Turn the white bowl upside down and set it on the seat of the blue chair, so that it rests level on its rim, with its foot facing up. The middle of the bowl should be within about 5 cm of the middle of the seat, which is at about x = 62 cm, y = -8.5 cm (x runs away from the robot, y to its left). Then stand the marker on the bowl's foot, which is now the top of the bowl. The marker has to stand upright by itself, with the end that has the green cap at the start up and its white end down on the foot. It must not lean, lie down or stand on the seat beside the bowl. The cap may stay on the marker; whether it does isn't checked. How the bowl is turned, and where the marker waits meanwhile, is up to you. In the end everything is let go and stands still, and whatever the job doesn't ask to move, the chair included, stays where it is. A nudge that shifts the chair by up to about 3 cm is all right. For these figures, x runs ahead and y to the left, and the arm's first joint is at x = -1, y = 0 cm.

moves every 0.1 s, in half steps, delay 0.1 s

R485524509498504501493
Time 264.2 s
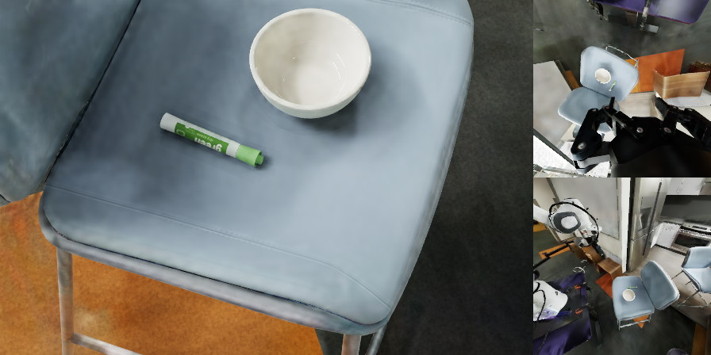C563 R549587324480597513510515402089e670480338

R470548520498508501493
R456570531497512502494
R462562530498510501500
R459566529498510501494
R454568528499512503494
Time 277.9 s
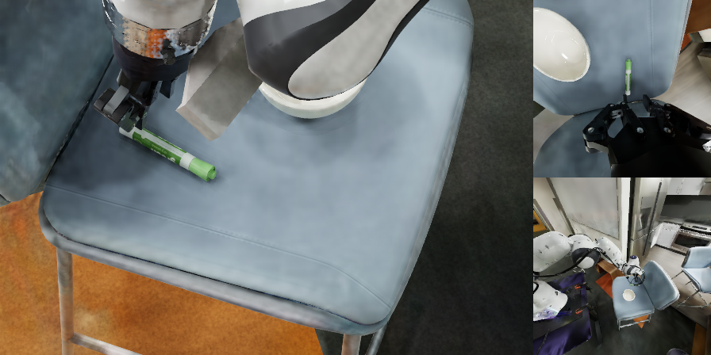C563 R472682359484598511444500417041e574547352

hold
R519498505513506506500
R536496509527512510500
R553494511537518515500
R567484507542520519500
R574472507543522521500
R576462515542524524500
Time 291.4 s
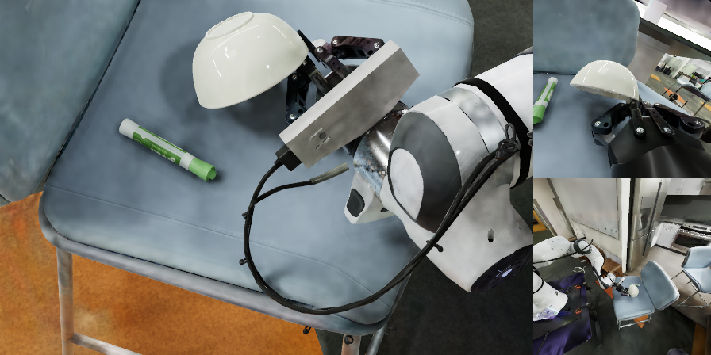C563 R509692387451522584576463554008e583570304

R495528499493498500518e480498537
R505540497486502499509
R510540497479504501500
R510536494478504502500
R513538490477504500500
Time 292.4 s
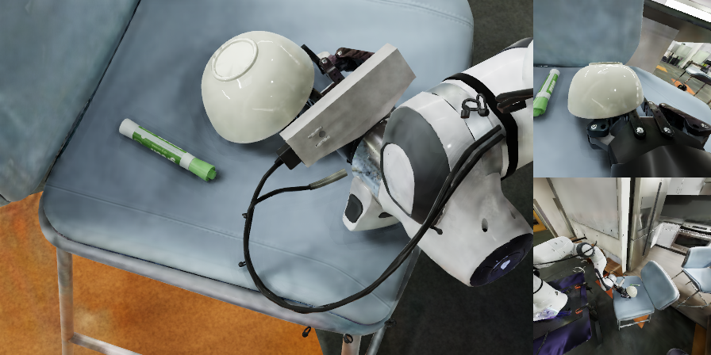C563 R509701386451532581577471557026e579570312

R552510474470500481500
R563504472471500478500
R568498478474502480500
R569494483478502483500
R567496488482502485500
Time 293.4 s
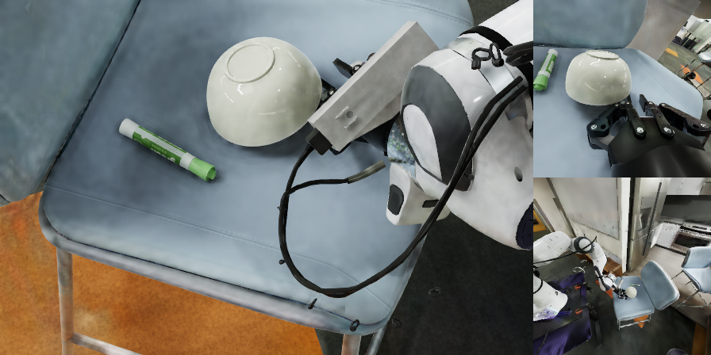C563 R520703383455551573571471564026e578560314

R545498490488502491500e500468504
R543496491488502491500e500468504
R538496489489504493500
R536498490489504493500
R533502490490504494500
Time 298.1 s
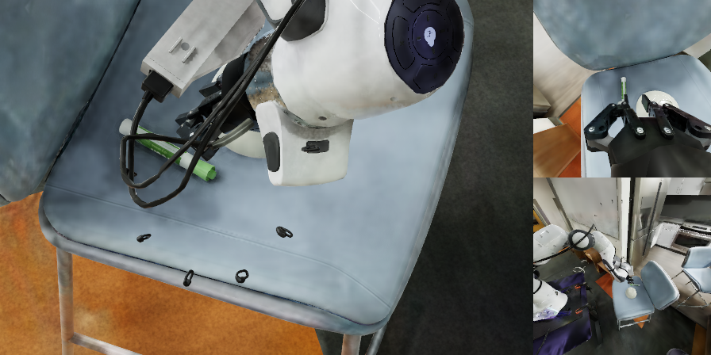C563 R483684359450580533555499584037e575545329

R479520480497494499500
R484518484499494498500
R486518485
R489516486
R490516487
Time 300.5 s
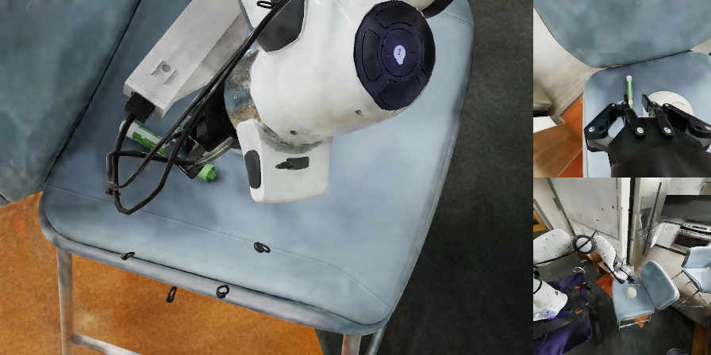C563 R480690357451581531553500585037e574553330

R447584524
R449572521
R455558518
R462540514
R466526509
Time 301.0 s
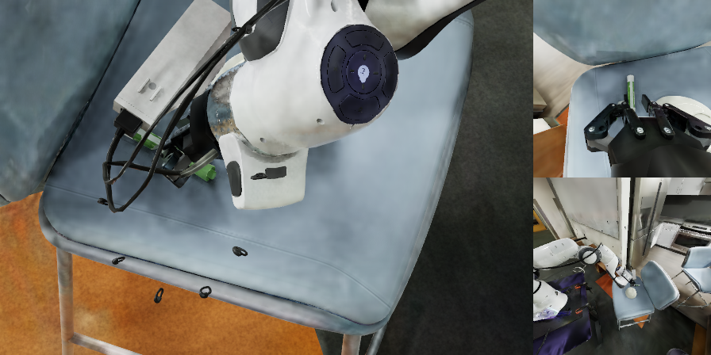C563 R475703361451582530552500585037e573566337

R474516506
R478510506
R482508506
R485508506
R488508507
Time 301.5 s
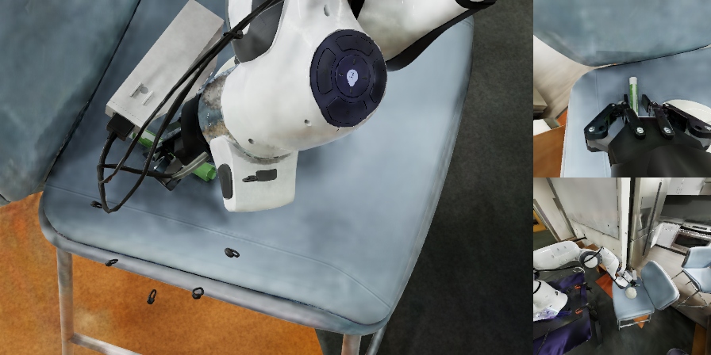C563 R472704361449581530551501586037e573570340

R488508507e502510527
R491508508502500499463e501508525
R494506506500498500463
R496502505500498500466
R499502498500498500476
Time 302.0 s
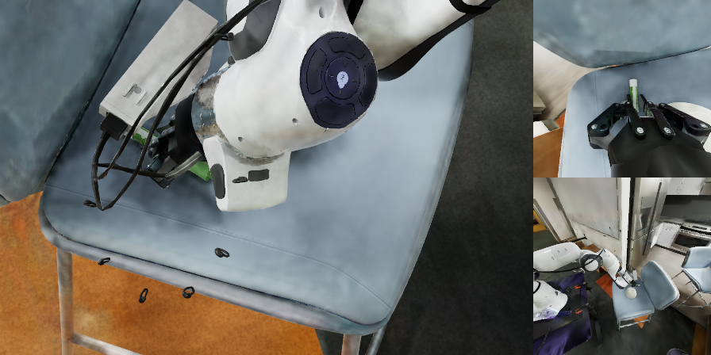C563 R471705362450581530552500585020e573571343

R500500493500498500484
R500500493500498500484
R502474496500498500484
R503450498
R515408505508516502490
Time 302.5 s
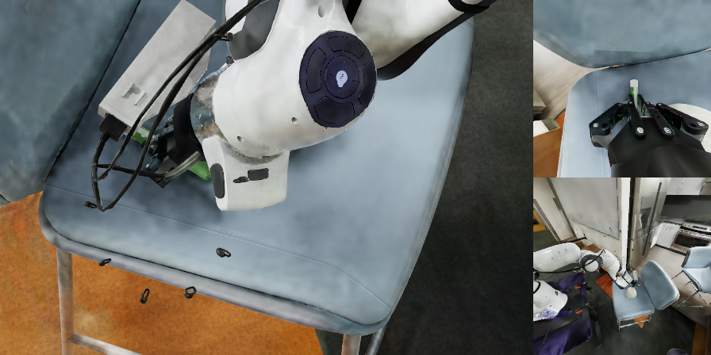C563 R470705362449581530551500586016e573570343

R532372511515532502490
R567358523523546503490
R598354528525552504490
R599390525519542500490
R614418535514540501490
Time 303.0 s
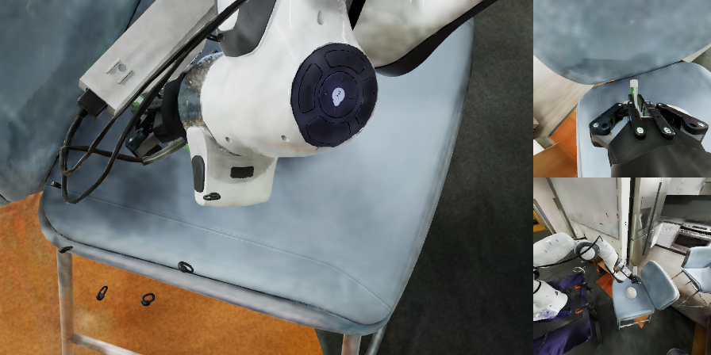C563 R471688363451575546563494577016e573555335

R620438545515540502490
R622448553514540504490
R599454541512532505490e522430466
R588454534510530506490
R576454530510526506490
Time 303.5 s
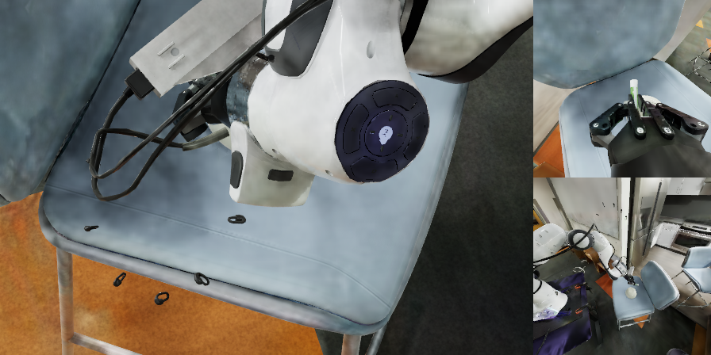C563 R486682369460569560575488565016e576543327

R572456527509524507490
R565460524509522507490
R559462521506520506490
R553464520506518506490
R548464518504518507490
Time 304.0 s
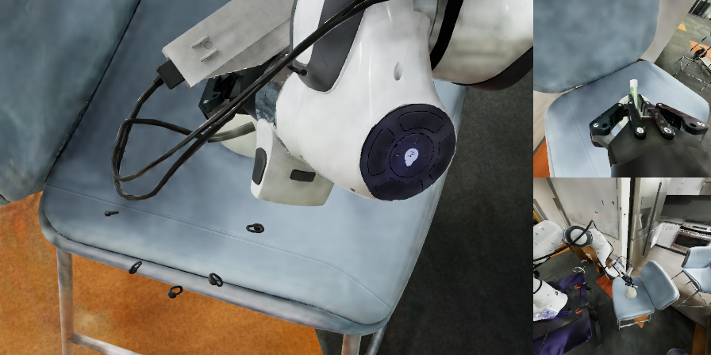C563 R493680371464565567581486557016e577540325

R546464519504518507490
R544464520506518506490
R542464519506516506490
R537466515492536530490
R531466514479556554490
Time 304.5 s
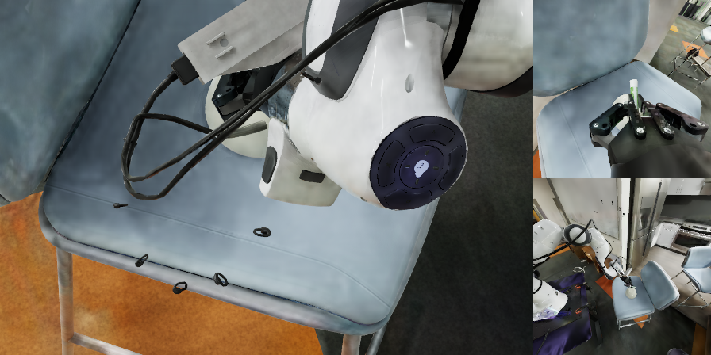C563 R497679373466563570584487552016e578539323

R529468513468576579490
R526468512460588593490
R525472511456594603490
R523474507452596607490
R523478507450598608490
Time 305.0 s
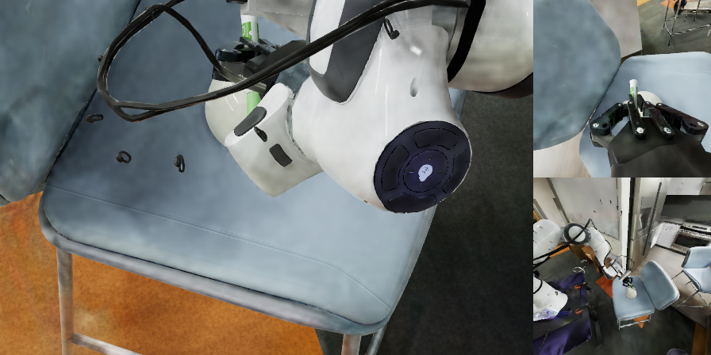C563 R498677374467561572591540508016e578539321

R523482507449598609490
R521484508450598611490
R519486509450598611490
R518486508450598611490
R517488509450598611490
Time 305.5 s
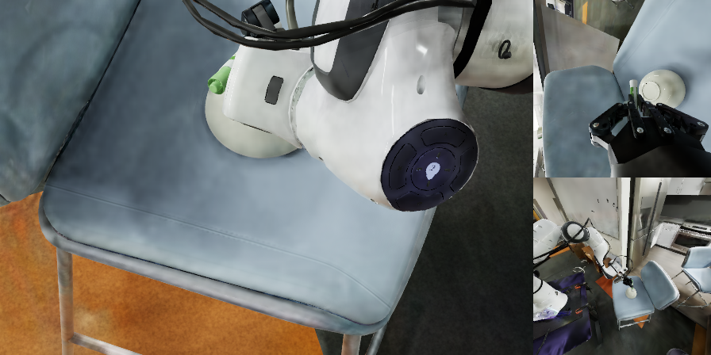C563 R498676374468562572533578448016e580539317

R517486509450598611490
R515486510451598610490
R515486510451598610490
R515486510451596610490
R515484510454590604490e513498471
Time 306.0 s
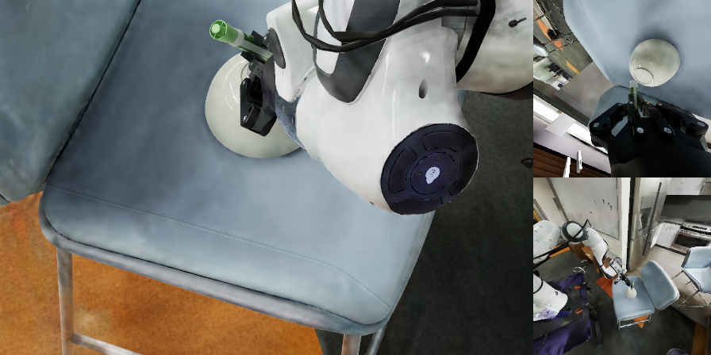C563 R499676373468562572445550433016e581541313

R515484510458584597490e515498470
R513484511470560567490
R513482511481536539490
R513482511491520519490
R513482511494512510490
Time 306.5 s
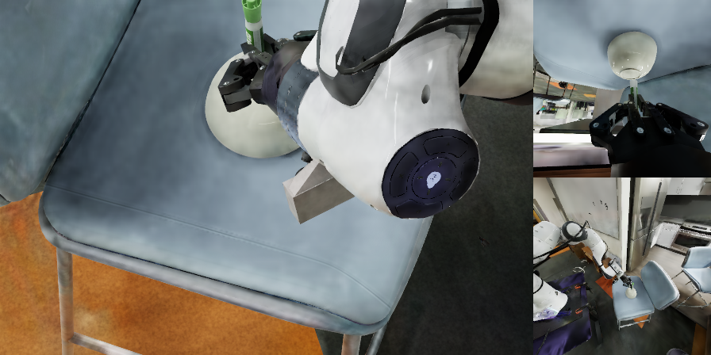C563 R499677373468562572411505456016e581542310

R513482511495510508490
R513482511497508506490
R511484507498506504490
R511488503
R508492498
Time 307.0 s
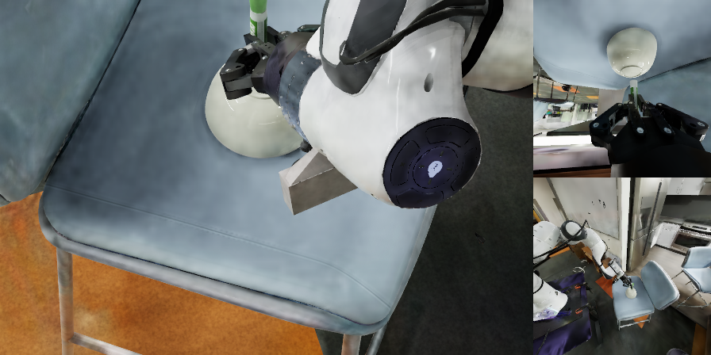C563 R500675375468562572409500459016e582542309

R505494497
R502494499
R500496500
hold
hold
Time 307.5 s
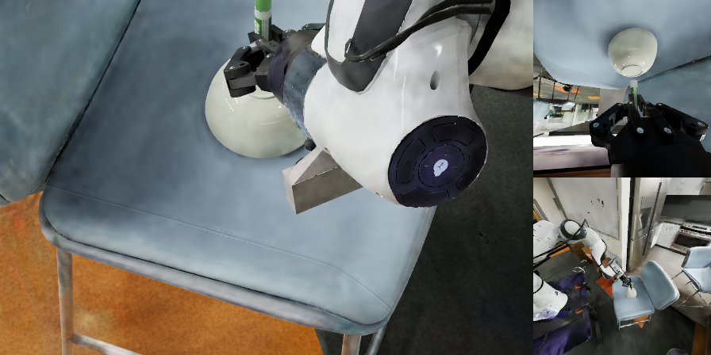C563 R501674375469562572408500460016e583541308

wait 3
R498512501
R498522501
R498530501
R498540501
R496542500e496546489
R493540500e496548486
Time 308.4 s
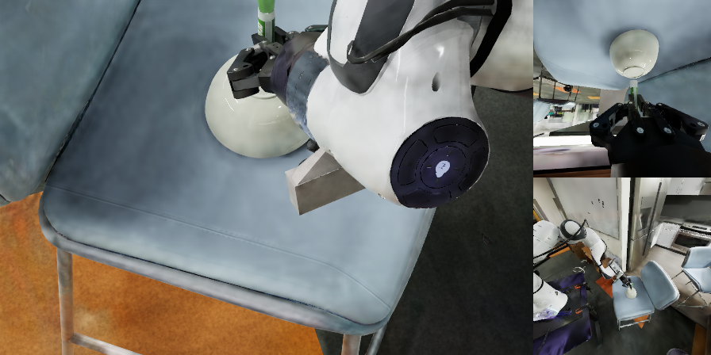C563 R502676375469562572408500461016e582541308

R486534499
R481526500505494501490
R479520501505494501490
R479516501505494501490
R481514500504496502490
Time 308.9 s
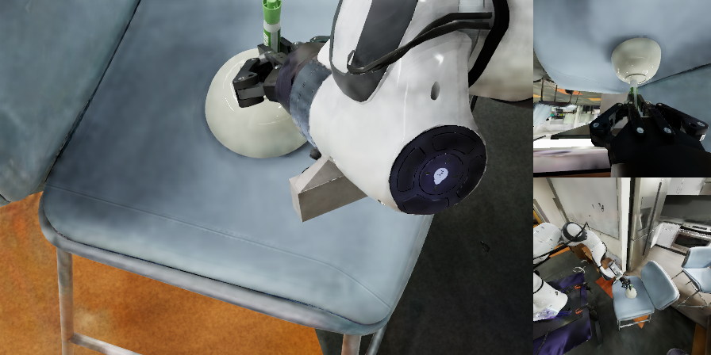C563 R503680375470563572408500461016e582545307

R481512500e506538475
R481512500e507538473
R482510501505494501490
R486510499504494500514
R490508499503496501512
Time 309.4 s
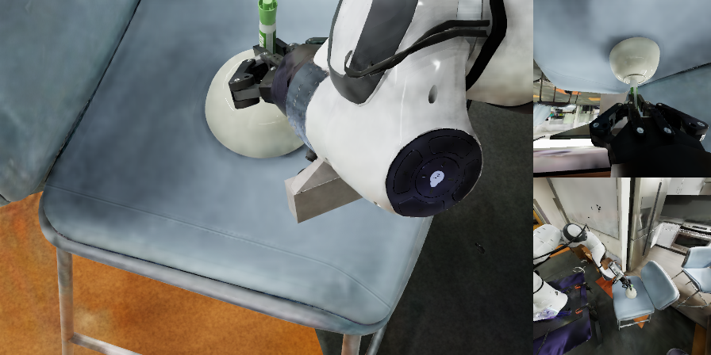C563 R502680375469562572408500461016e583547305

R494504501502498499532
R497498502500500500524
R504488491499500498537e510496482
R510480478499502498532e517486474
R521464462500500500528
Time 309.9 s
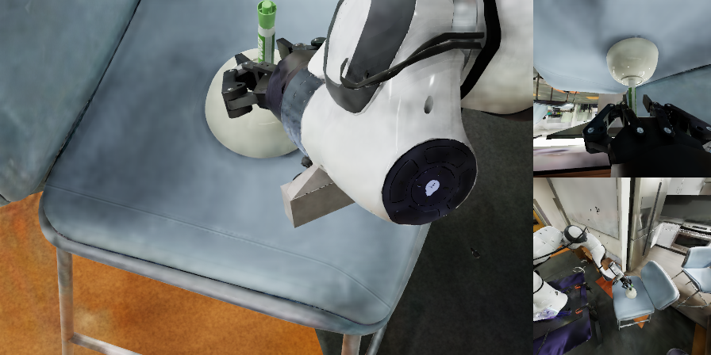C563 R500681374468562572409500459047e584550303

R534454452500502500519
R542438454499502498515
R545422462498504497506
R544408476498506497500
R542400484498508497500
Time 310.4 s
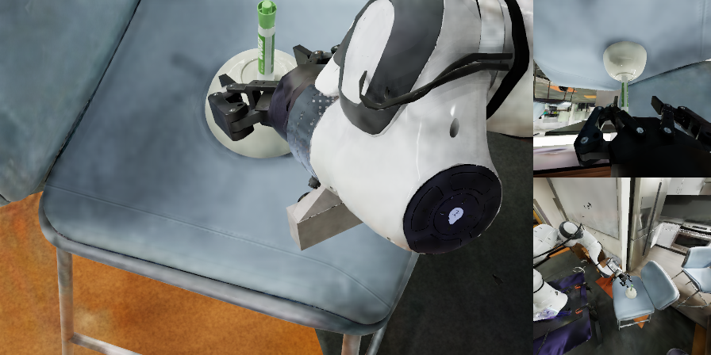C563 R500674366465561571410499457076e588546297

R541422494500508496500
R541448499500508496500
R539472500500506496500
R536484502501506495500
R533486501502504496500
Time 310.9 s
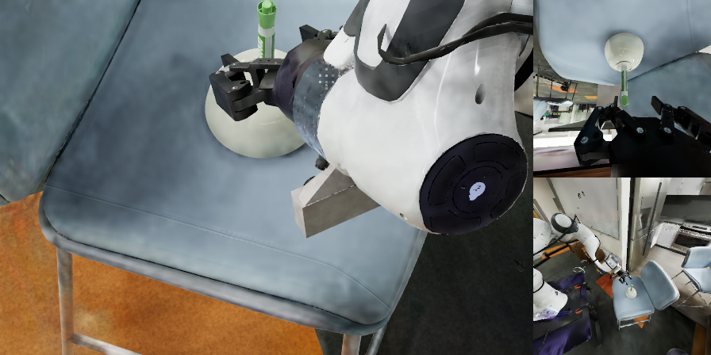C563 R501665365466562571409498458076e591536296

R531486501
R524488497
R516488495
R510492497
R503498498
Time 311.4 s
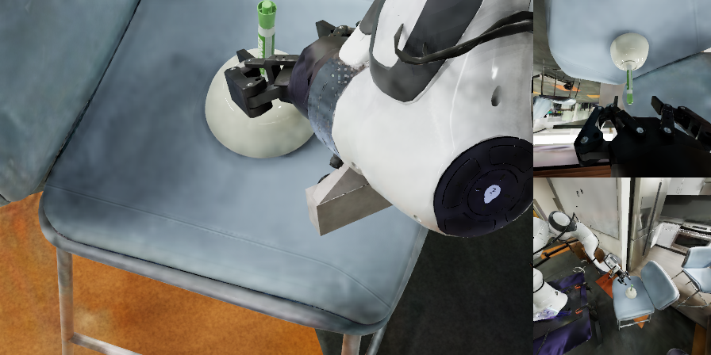C563 R505663365468561572409500459076e592534296

hold
R497504502
R497506502
R495506503
R495506503
R495504503
R494504501
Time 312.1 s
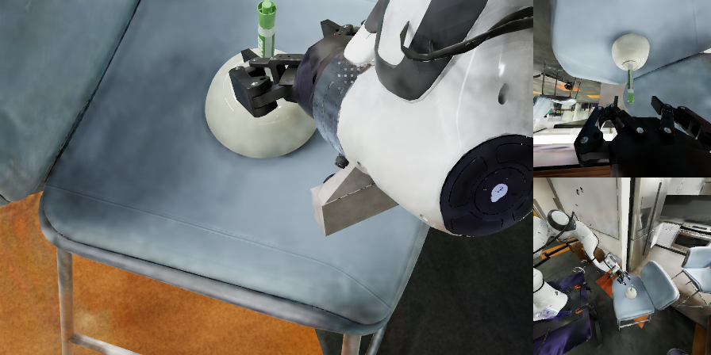C563 R506662365468562572409501459076e593532297

R494504501
R493502500
R492502498
R495502499
R496504500
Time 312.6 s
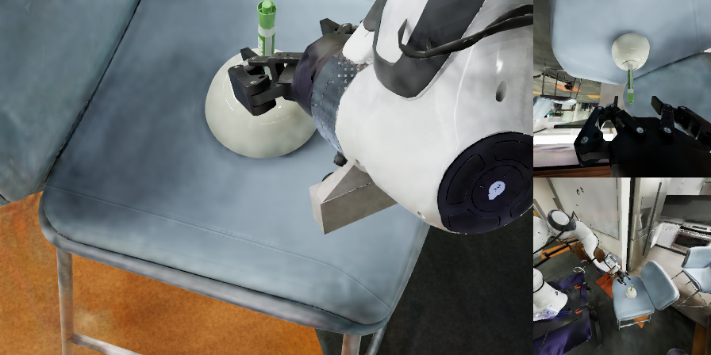C563 R505662365468562572409501460076e592533297

R498504501
hold
hold
hold
hold
hold
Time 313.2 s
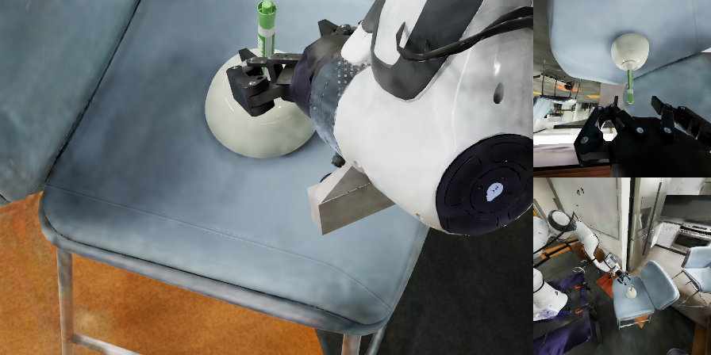C563 R505663365468561572409500460076e592533297

hold
hold
hold
hold
hold
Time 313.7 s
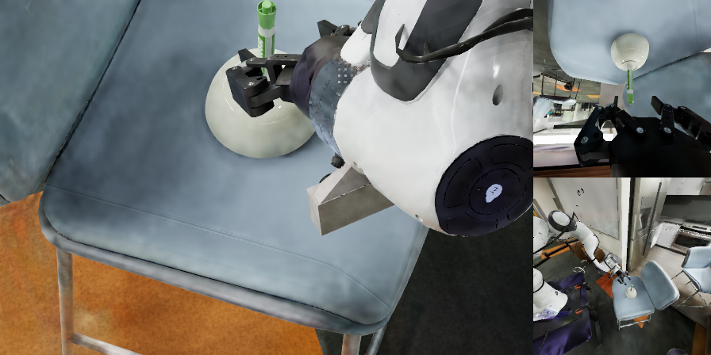C563 R505663365468561572409500460076e592533297

hold
hold
hold
hold
hold
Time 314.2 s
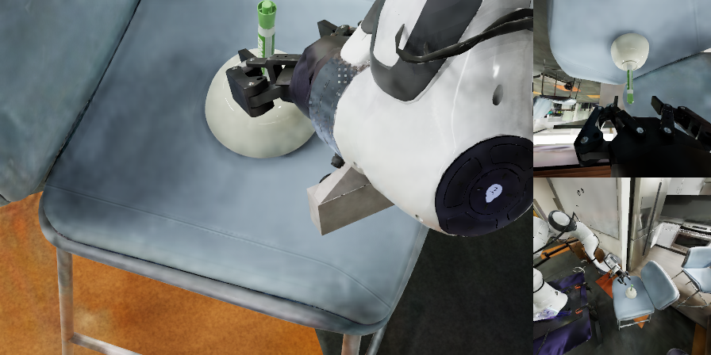C563 R505663365468561572409500460076e592533297

hold
hold
hold
hold
hold
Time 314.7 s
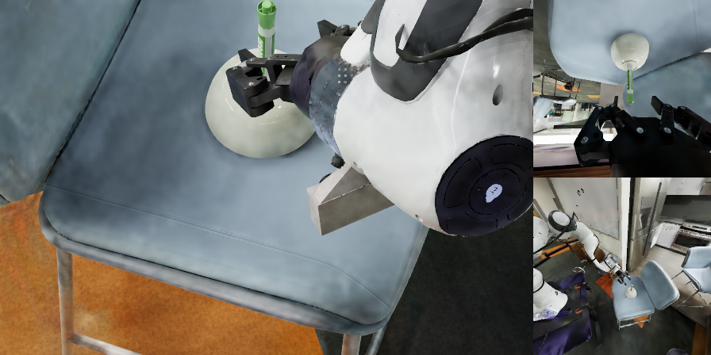C563 R505663365468561572409500460076e592533297

done
